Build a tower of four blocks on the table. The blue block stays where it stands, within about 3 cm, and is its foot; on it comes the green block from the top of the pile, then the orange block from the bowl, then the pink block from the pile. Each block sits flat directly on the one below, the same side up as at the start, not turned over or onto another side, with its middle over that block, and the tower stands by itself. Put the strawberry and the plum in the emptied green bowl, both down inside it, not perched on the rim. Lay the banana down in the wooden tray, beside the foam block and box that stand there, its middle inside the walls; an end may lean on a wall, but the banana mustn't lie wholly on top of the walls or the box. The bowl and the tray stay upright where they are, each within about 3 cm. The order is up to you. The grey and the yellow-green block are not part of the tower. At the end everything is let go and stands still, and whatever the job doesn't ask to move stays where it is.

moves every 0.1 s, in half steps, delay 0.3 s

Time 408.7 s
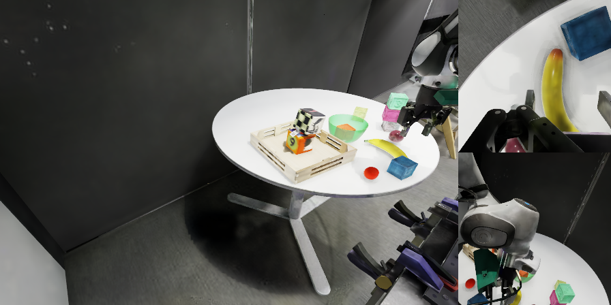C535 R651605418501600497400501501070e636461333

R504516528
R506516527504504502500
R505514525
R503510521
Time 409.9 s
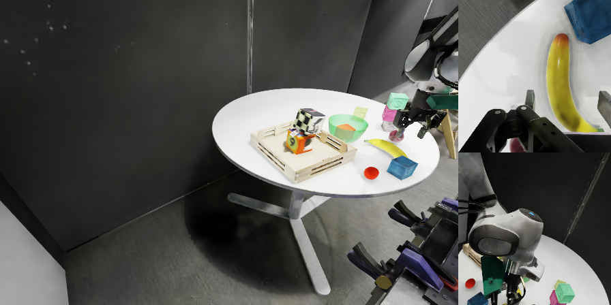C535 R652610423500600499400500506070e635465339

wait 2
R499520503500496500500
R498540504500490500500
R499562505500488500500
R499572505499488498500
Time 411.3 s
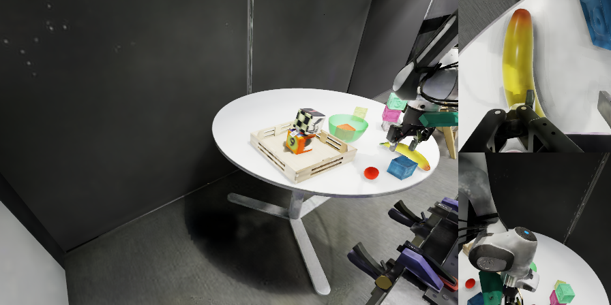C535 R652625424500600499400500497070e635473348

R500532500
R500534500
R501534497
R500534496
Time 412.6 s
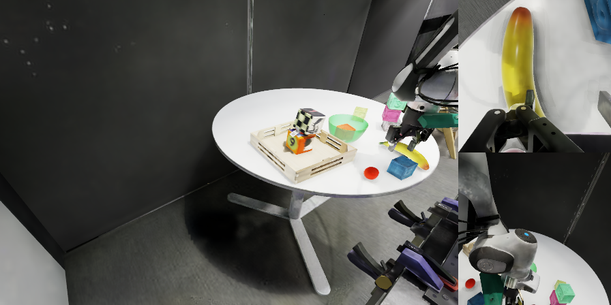C535 R652625425499600501400499498070e635474349

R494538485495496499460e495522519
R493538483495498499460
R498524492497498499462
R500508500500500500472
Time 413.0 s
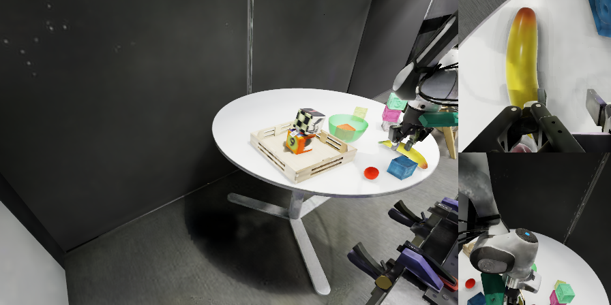C535 R653624426500600502400500498048e636474349

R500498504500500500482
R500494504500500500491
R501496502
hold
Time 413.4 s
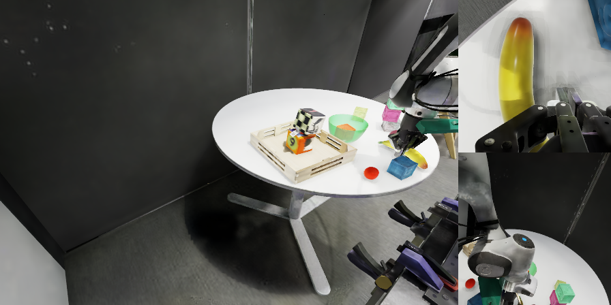C535 R652630424500600500400500497004e635476352

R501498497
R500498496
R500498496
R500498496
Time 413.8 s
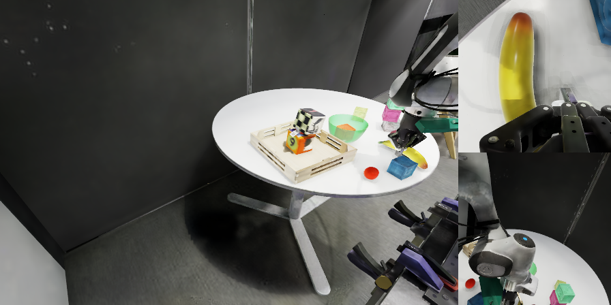C535 R652629425500600500400500497000e635477352

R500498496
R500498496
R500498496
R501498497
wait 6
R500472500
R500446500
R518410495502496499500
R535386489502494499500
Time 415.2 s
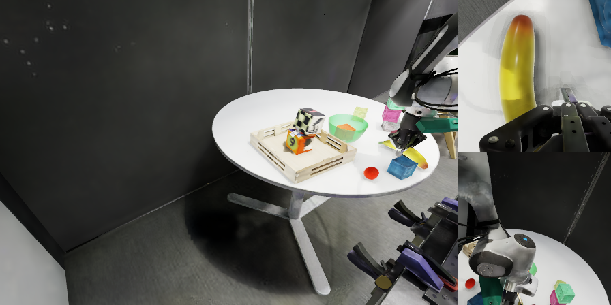C535 R652629424500600499400500497000e635476351

R545408479500494500540
R544440473500496500540
R536476470500496500540
R529498474499494498540
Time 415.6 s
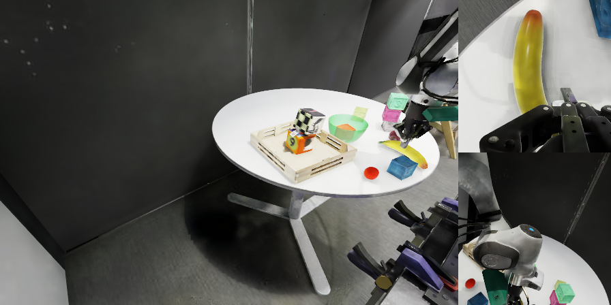C535 R655618426500600500400500495001e636471346

R525508479499494498540
R523506484499496498540
R523504487500496500530
R524502489502496499521
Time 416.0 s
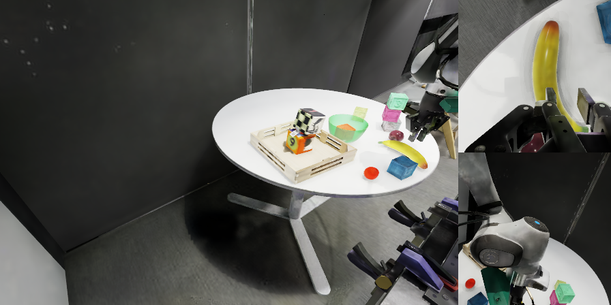C535 R660612423500600500400500494035e638467341

R522502490502496499512
R516502491
R509502492
R505502493
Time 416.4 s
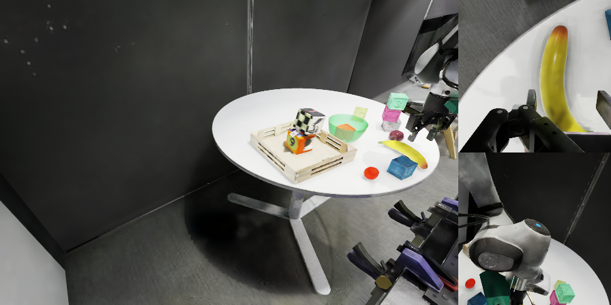C535 R663613422500600499400500493068e639467341

R503502494
R504500495
R503500498
hold
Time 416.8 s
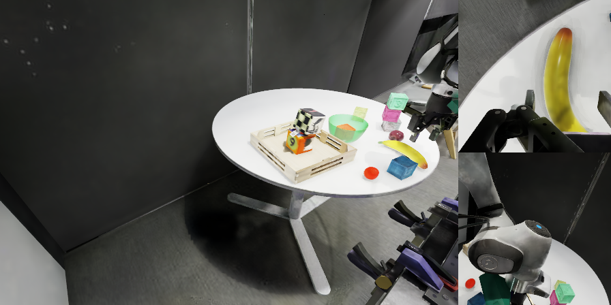C535 R664613422500600499400500492070e640467341

hold
R497500502
R497500502
hold
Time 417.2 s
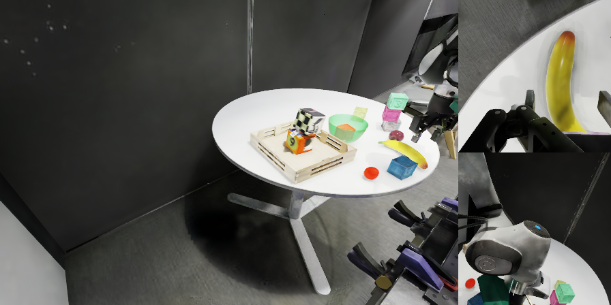C535 R665613421500600500400500492070e640467341

hold
hold
hold
R503518501
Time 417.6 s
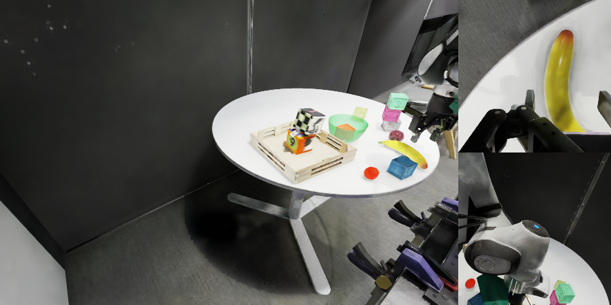C535 R665613421500600500400500491070e640467341

R503534501498504501500
R503554501
R504566502
R503570505
R500560509
R501552513
R500544516
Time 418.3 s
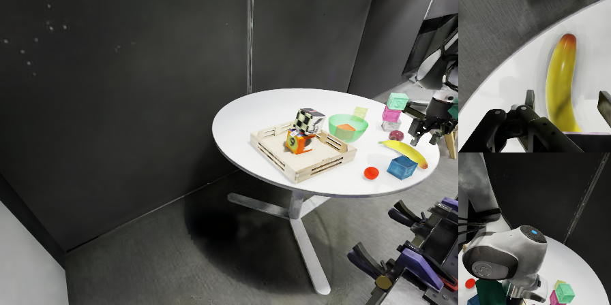C535 R665617420500600500400500492070e641468343

R501538518
R501536518
R501536518
R501536518
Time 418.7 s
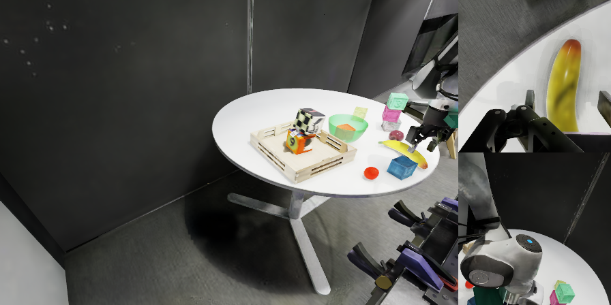C535 R665623419500600499400500492070e641471347

R503536517
R503530517
R503524517
R500520516
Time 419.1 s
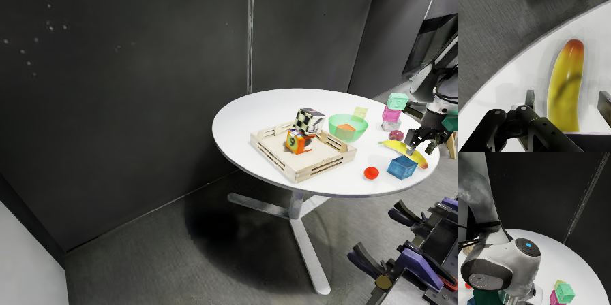C535 R665626419500600499400500492070e641473348

R500518516
R501516513
R500512509
R500508504
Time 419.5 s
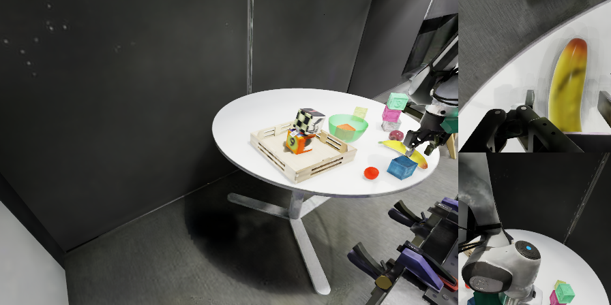C535 R665628420500600500400500493070e641474350

hold
hold
R499496498
R498494497
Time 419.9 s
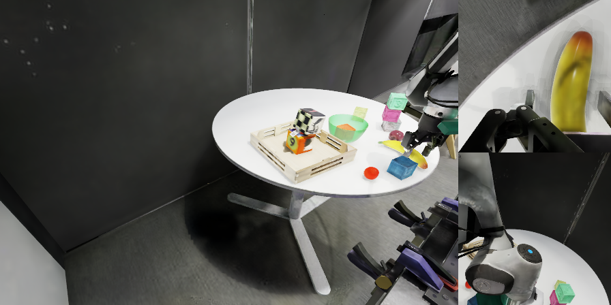C535 R665630421500600500400500493070e641476352

R498494497
R498494497
R498494497
R498494497
R498494497
R498494497
R498496497
R500496496
R499498494
R501500493
R501500493
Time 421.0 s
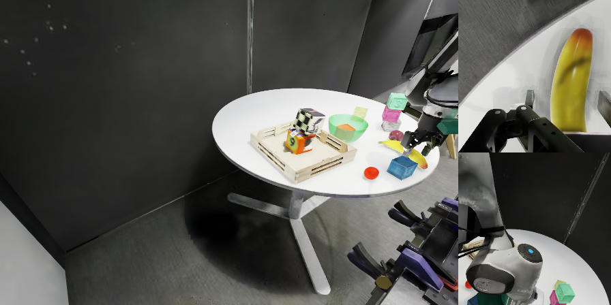C535 R665629422500600500400500493070e641476352

R500500496
hold
hold
hold
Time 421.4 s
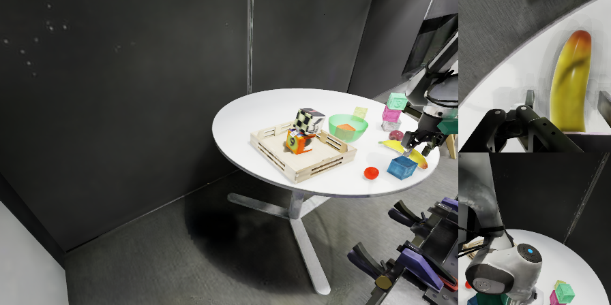C535 R665629421500600500400500493070e641476351

R502500499499502498460
R502500499499502498460
R502500499499502498460
R500500500500502500460
R500500500500502500460
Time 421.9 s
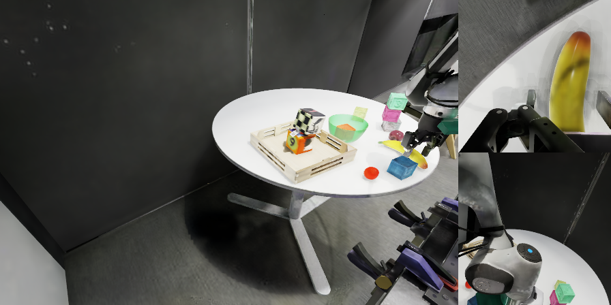C535 R665629421500600500400500493062e641476351

R500500500500502500462
R500500500500502500469
R500500500500502500469
R500474500500500500469
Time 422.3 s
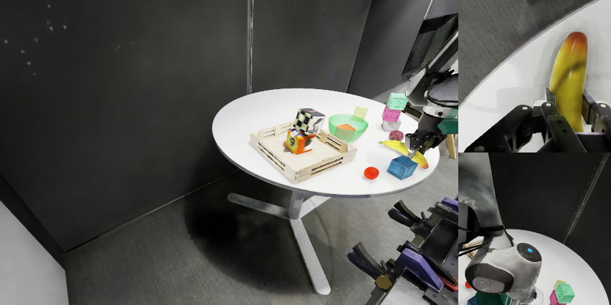C535 R665629421500600500400500493032e641476351

R500448500
R493406495
R483374491
R445372472
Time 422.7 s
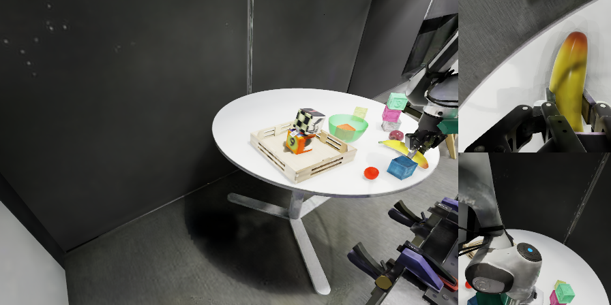C535 R665628421500600500400500493031e640475350

R413382453
R397416441
R396446439
R407466442
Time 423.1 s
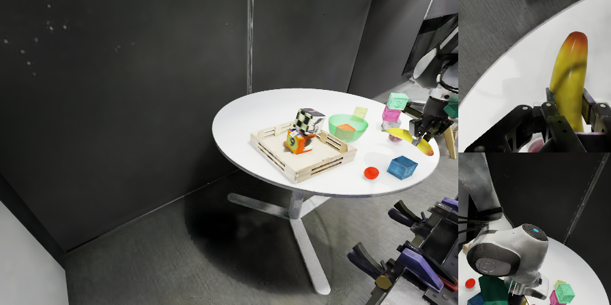C535 R662613421500600500400500494031e639467342

R442480459
R448484465
R445484469
R433484467
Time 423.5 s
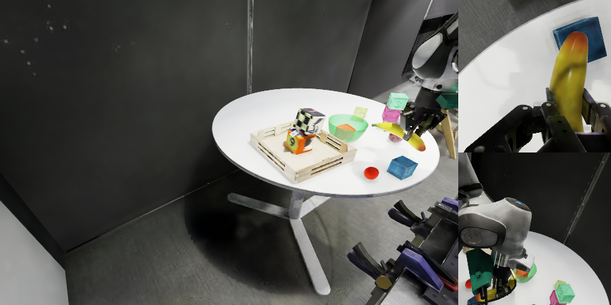C535 R645605413499600499400499494031e636460330

R445486476
R438486476503496498490
R435486475505496497490
R424486472505496497490
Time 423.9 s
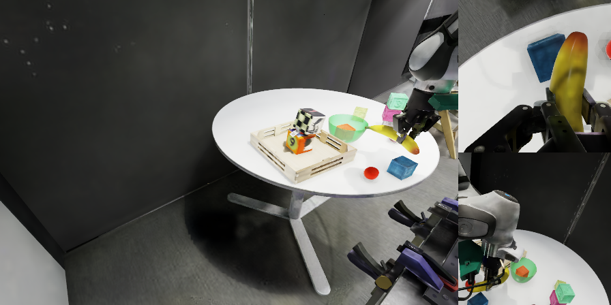C535 R637604408499600498400499494031e635457325

R438488480505498497490
R434486480506498499490
R433486479506498499490
R423486475506496499490
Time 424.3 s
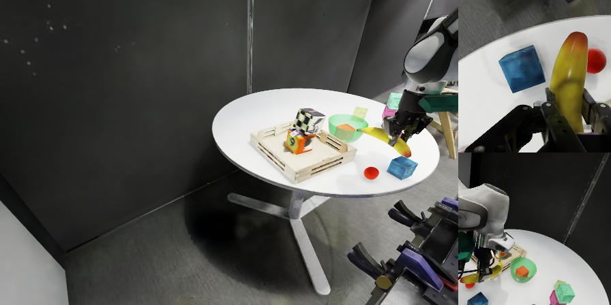C535 R626603402500600497400499493031e634456321

R439488482506496499490
R433488483506496499490
R429486485508498498490
R418486482508498498490
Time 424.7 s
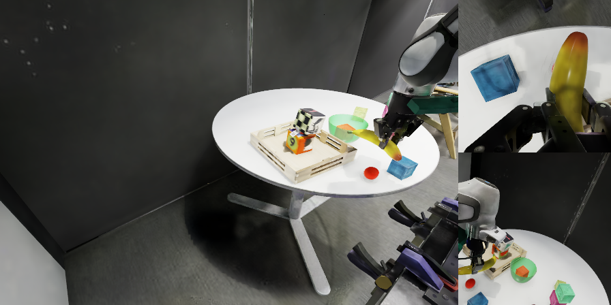C535 R615602397500600497400499493031e633455318

R435488487506498499490
R430488489506496499490
R427488493506498499490
R415488493506498499490
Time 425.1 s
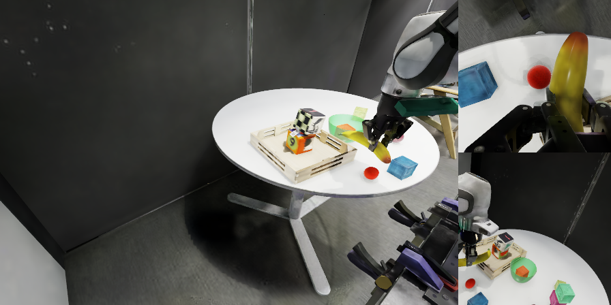C535 R605600393500600497400500493031e632454315

R430488498504498500490
R424488509504496500490
R419486519
R406486521
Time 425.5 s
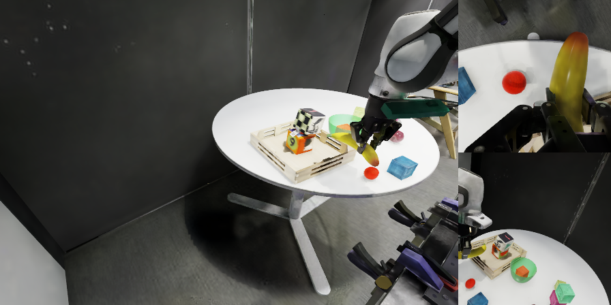C535 R594599389500600498400500493031e630454313

R424492520
R421498531
R419502544
R408502552
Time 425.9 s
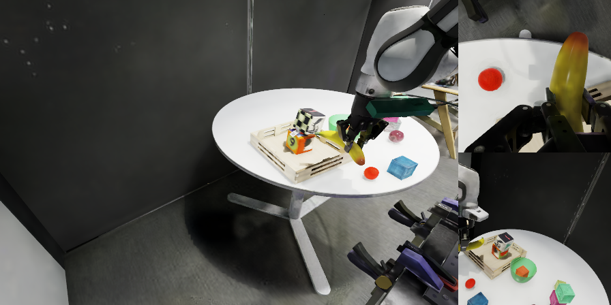C535 R583597389499600500400499492031e628454313

R423506546
R424508557
R426510568
R421508580
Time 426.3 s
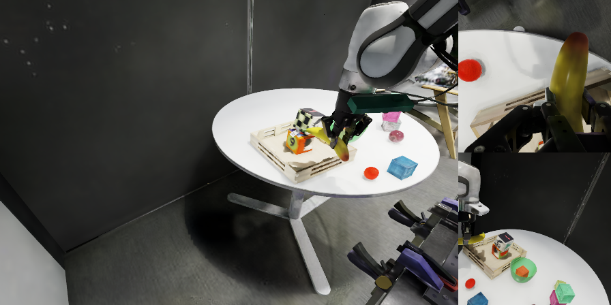C535 R573595392499600500400499491031e624455315

R433508568
R429514570
R429518570
R429520570
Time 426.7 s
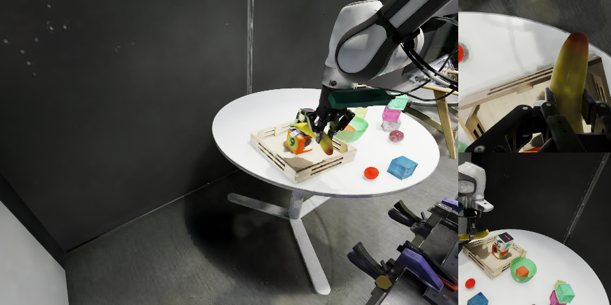C535 R565594399500600501400500491031e619458320

R432520566
R446520551
R455526542
R462530533
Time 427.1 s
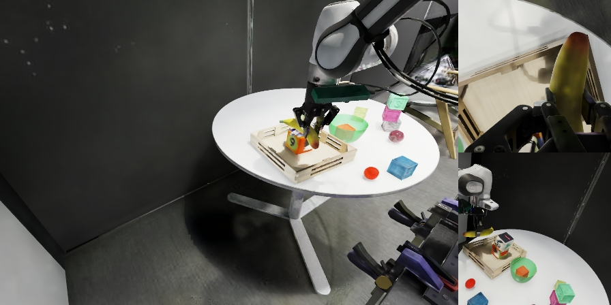C535 R558594406500600501400500491031e614462324

R466532529497498499490
R468532525
R470530524
R472528523
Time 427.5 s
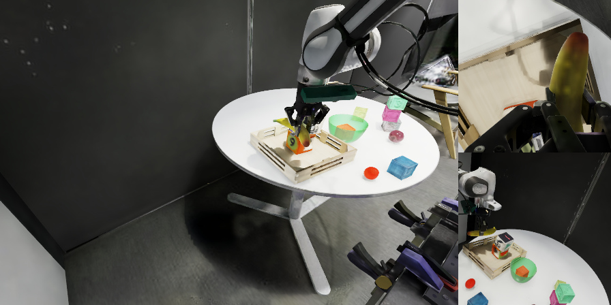C535 R553596411500600501400500491031e610466329

R472526523
R473526522
R474522519
R477518516
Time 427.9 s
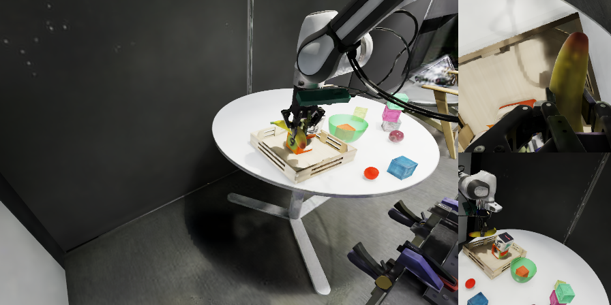C535 R551599413501600501400501490031e608468331

R480516514
R482512513
R483512510
R487510510
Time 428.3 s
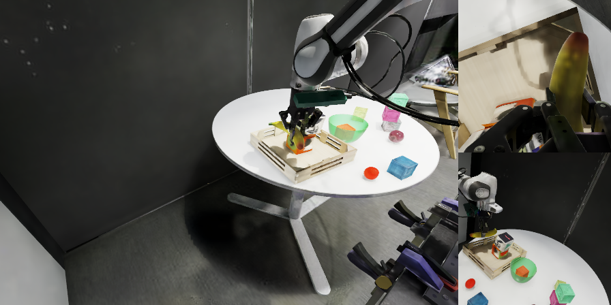C535 R550601415501600501400501490031e606470333

R491510508
R497506506
hold
hold
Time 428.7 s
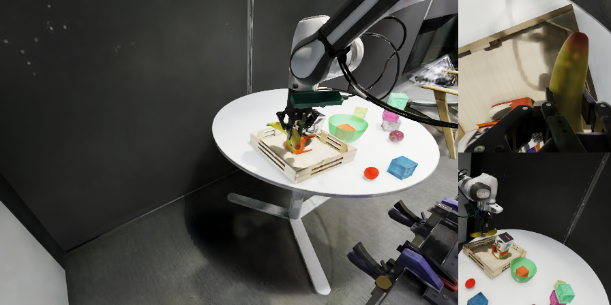C535 R548602415501600500400501490031e605471334

R503496498
R502496496
R501496495
R502496496
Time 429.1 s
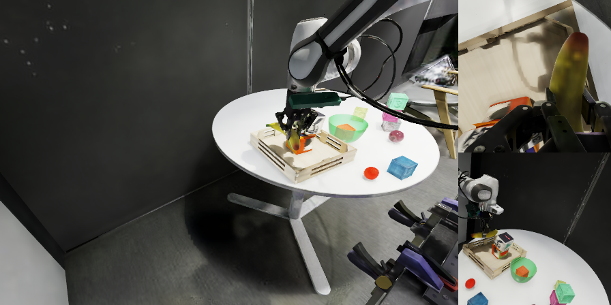C535 R548603416501600500400501491031e605472335

R502496496
R502496496
R502496496
R502496496
R502496496
R502496496
R502498496
R502500496
R502500496
R502502496
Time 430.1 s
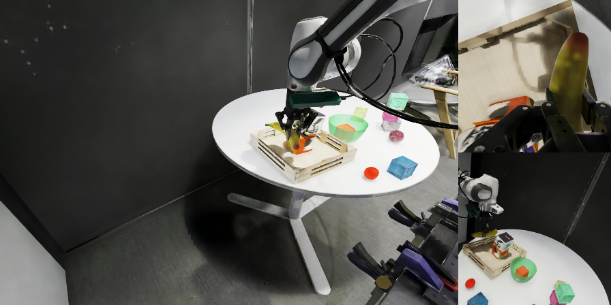C535 R548602416500600500401500490031e605472335

hold
hold
hold
hold
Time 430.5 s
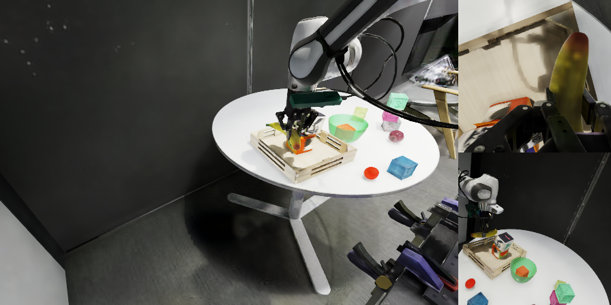C535 R548602416501600499401501490031e605472335

hold
R510524510501496502490
R521550516501490502490
R523578519503490501490
R519594521503492501490
R508598518503494501490
